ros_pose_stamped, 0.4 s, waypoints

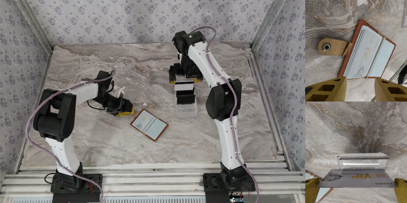R 412 -146 140, -1 0 -100, 5 -100 0, 85. L 297 104 59, -12 -69 -71, -9 -70 70, 29. Camera -166 -7 970, 50 0 -87, 0 -100 -1
right_pose: {position: {x: 0.4115, y: -0.1456, z: 0.1397}, orientation: {x: 1.000, y: 0.024, z: -0.005, w: 0.002}}
right_gripper: {position: 0.0845}
left_pose: {position: {x: 0.2968, y: 0.1036, z: 0.0590}, orientation: {x: 0.922, y: -0.066, z: -0.038, w: 0.378}}
left_gripper: {position: 0.0288}

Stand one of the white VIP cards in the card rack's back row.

right_pose: {position: {x: 0.4095, y: -0.1495, z: 0.1372}, orientation: {x: 1.000, y: 0.024, z: -0.006, w: 0.007}}
right_gripper: {position: 0.0812}
left_pose: {position: {x: 0.2969, y: 0.1039, z: 0.0587}, orientation: {x: 0.922, y: -0.066, z: -0.038, w: 0.378}}
left_gripper: {position: 0.0277}
